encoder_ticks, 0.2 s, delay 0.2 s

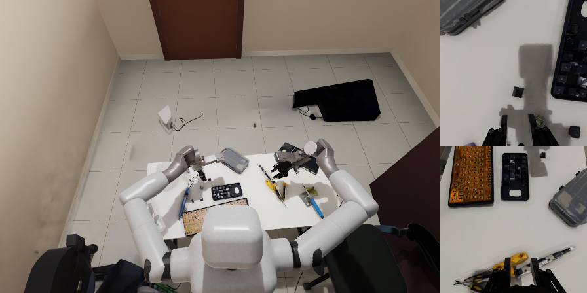R joints 87 63 -105 -72 42 -8 74, 436 -277 131, -6 62 -79, 100 8 -1, 28. L joints -79 27 95 -75 -29 55 -52, 492 96 51, 4 -16 -99, -97 -24 0, 28. Camera -116 24 1296, 54 -2 -84, -8 -100 -2
3043,2761,856,1226,2522,1951,2885,28,1148,2359,3134,1191,1712,2670,1454,28

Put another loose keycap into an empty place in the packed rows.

3058,2758,835,1226,2525,1948,2883,28,1096,2272,3231,1265,1708,2618,1413,28
